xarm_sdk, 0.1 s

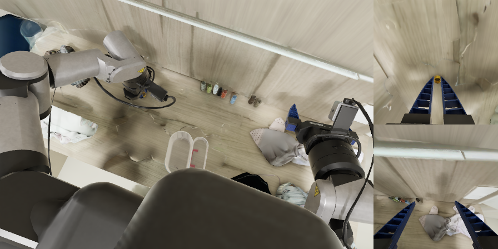R 432 -222 256, 80 11 -59, 14 -99 -1, 102. L 393 304 14, 0 0 -100, -99 11 0, 16. Camera 120 20 906, 24 9 -97, 36 -93 0
right.set_servo_cartesian([432.4, -221.6, 255.9, -179.2, -54.0, 7.1])
right.set_gripper_position(850)
left.set_servo_cartesian([393.5, 304.5, 14.5, -180.0, 0.1, -96.5])
left.set_gripper_position(135)

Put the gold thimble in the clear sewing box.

left.set_servo_cartesian([392.8, 304.7, 14.5, -180.0, 0.1, -96.9])
left.set_gripper_position(0)
